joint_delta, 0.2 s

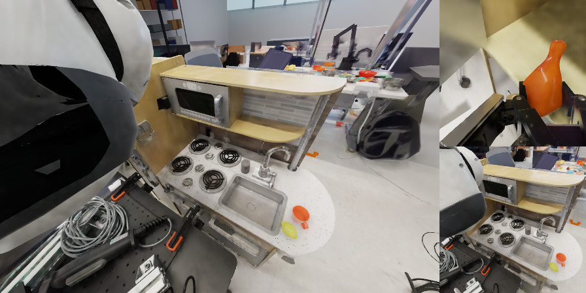R joints -43 69 64 -135 -153 149 -98, 429 381 225, 48 59 -65, 79 -61 3, 41. Camera 291 -296 574, 58 44 -68, 55 -83 -7

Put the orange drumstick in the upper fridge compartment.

R524532501541501448507460
